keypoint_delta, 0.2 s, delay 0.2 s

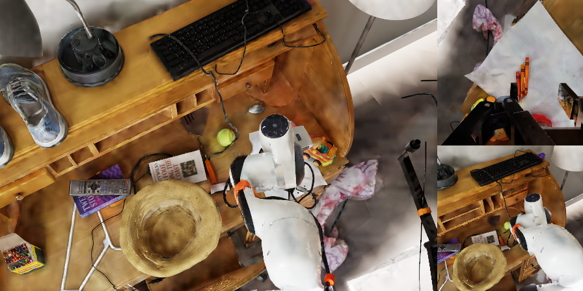R 199 1253 475, 21 98 4, -90 17 41, 45. Camera 1403, 0 91 40, 100 0 0

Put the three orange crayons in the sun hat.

R550537540474510486467498497
